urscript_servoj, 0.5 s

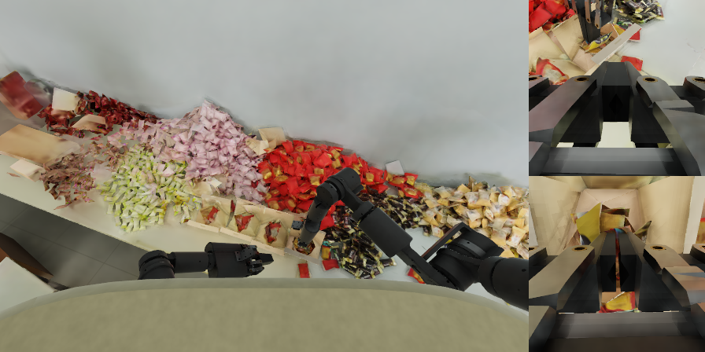R joints -59 89 51 -70 18 89 -34, 474 -147 63, 9 4 -100, 94 -33 7, 2. L joints -78 -90 145 -112 -7 58 21, 371 -15 153, 25 -72 -64, -94 -33 0, 0. Torso joints 268. Base. Camera 119 -1 865, 64 -1 -77, 0 -100 1
servoj([-1.0300, 1.5582, 0.8904, -1.2262, 0.3166, 1.5603, -0.6009]) # right
rq_move(247) # right
servoj([-1.3678, -1.5678, 2.5383, -1.9571, -0.1198, 1.0062, 0.3720]) # left
rq_move(255) # left
set_torso([0.268])
set_base([0.000, 0.000, 0.0000])

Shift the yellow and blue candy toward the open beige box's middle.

servoj([-1.0197, 1.5592, 0.8971, -1.2020, 0.3169, 1.5500, -0.6118]) # right
rq_move(241) # right
set_base([0.000, 0.000, 0.0001])
